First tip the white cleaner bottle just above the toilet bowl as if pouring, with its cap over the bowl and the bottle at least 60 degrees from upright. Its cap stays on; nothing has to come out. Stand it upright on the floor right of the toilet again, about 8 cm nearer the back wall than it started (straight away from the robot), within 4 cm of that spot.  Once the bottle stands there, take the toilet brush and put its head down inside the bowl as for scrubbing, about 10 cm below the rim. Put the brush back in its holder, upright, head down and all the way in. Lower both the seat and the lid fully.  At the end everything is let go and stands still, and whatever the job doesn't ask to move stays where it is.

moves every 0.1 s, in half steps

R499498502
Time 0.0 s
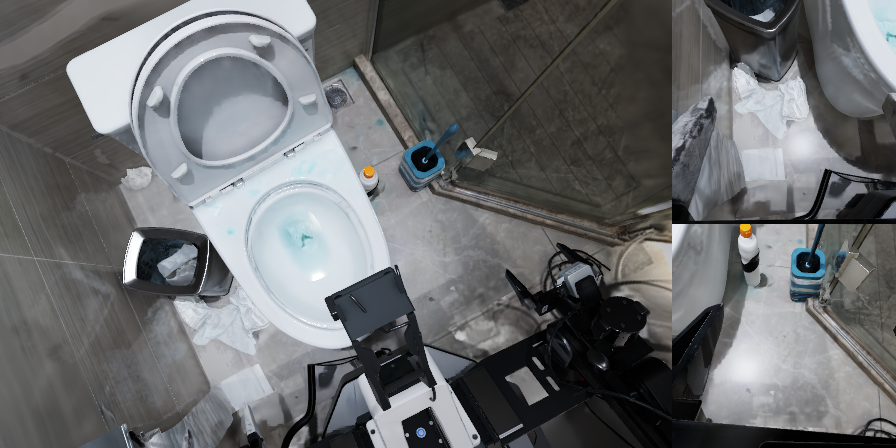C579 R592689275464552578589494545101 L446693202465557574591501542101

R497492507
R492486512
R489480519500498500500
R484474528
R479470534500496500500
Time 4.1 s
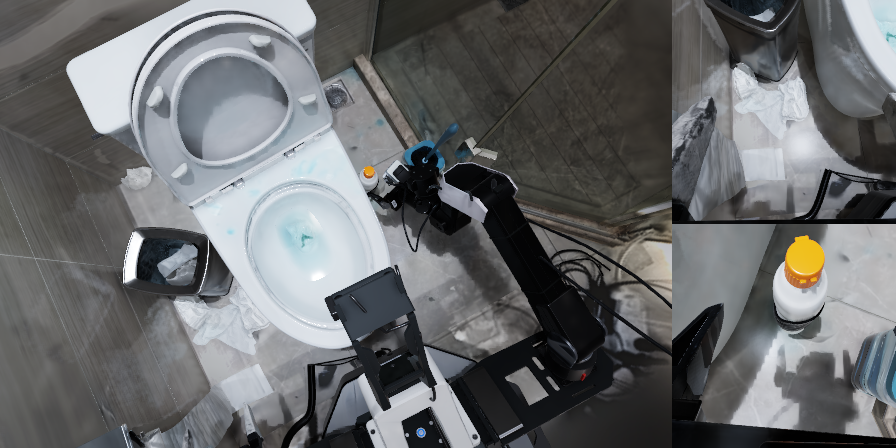C579 R532764334447567552570500571101 L446693202465557574591501542101

R498498504
hold
hold
hold
R490520502503504504494
R482542505505510504494
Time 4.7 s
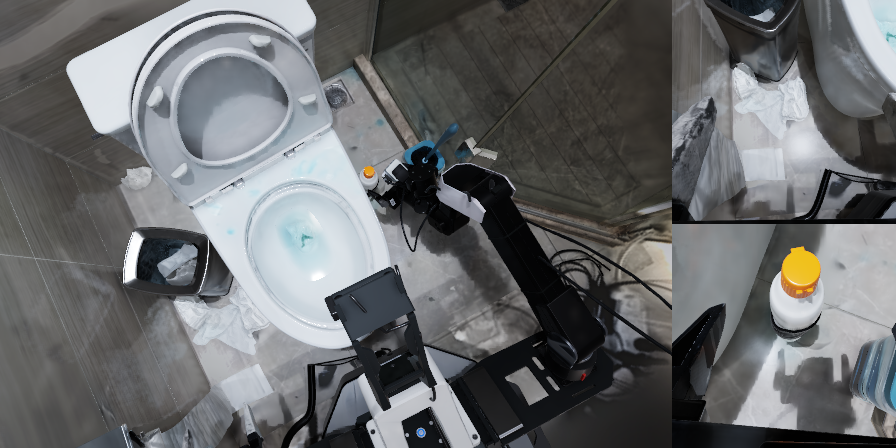C579 R530765336447564555572500570097 L446693202465557574591501542101

R479560503501512503492
R478564505499510502494
R476558513501506503493
R479558516502502501500
R482556518502502501495
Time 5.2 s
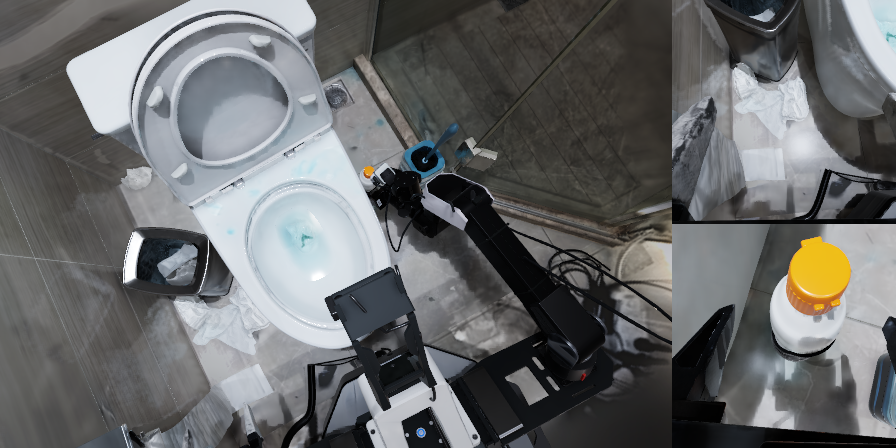C579 R524778339449562559576500565086 L446693202465557574591501542101

R486548515
R489538513
R494522508
R497516507
R496516509502500501500
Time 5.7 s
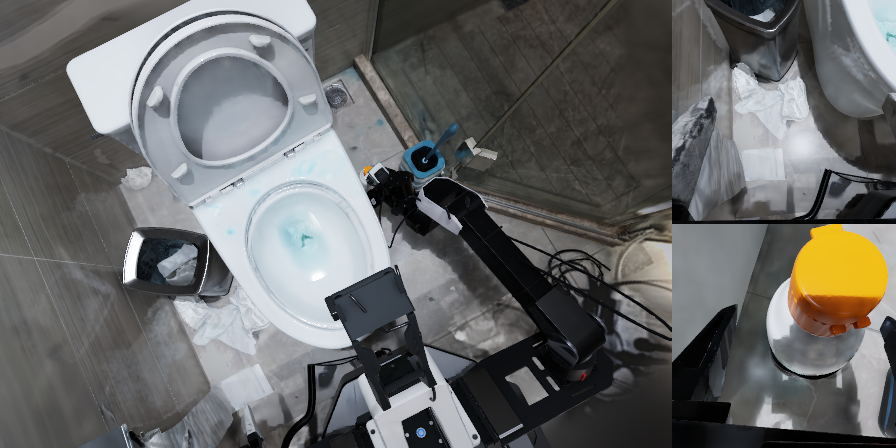C579 R521785342448561560576500565084 L446693202465557574591501542101

R497518507
R500520504
R499518506
R498516508
R497516507
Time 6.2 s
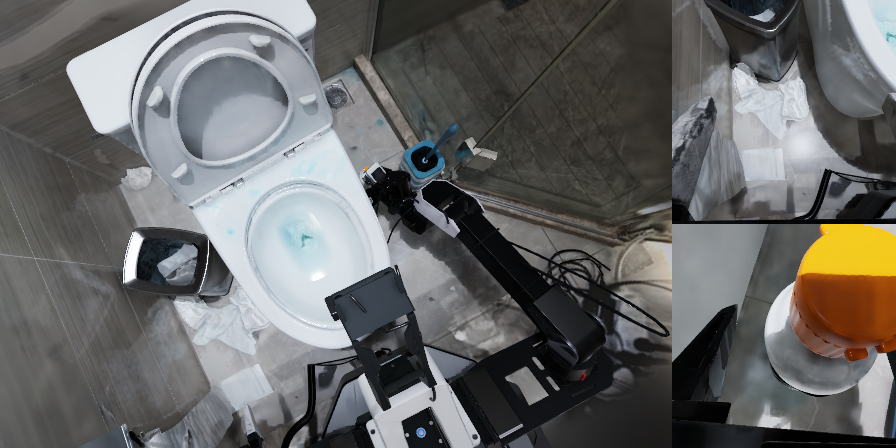C579 R520788343448560560576500565084 L446693202465557574591501542101

R500512504
R504508502500502500460
R504504500500502500460
R504502500500500500460
R504502500500500500460
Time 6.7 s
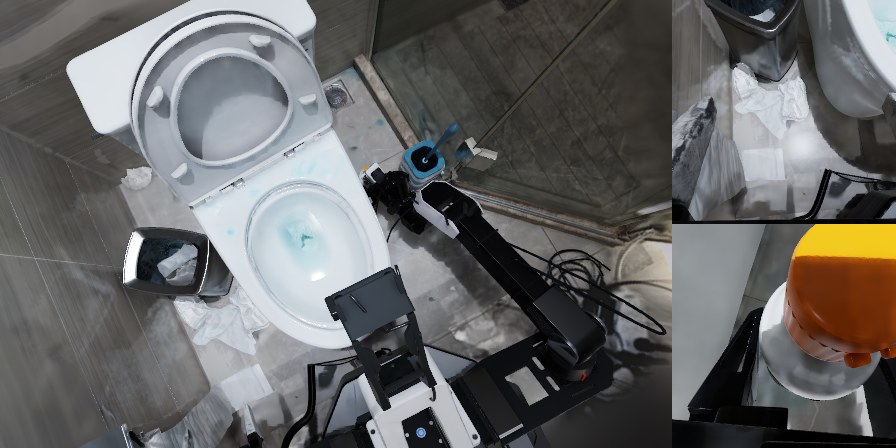C579 R520790344448561561576500565051 L446693202465557574591501542101

R504502500500500500460
R502502501500500500460
R500500500500500500460
R501502498498500499460
hold
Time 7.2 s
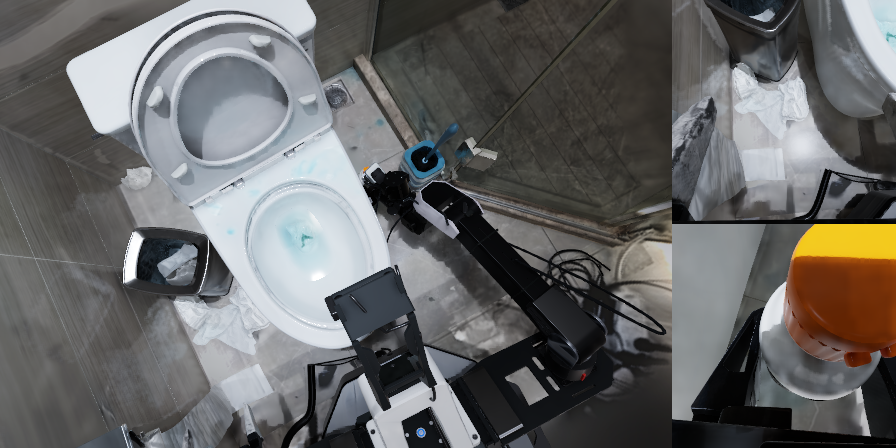C579 R520790344448560561576500565049 L446693202465557574591501542101

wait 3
R505470503
R512440503
R517406510
R513370528508502506490
R507342541514504509490
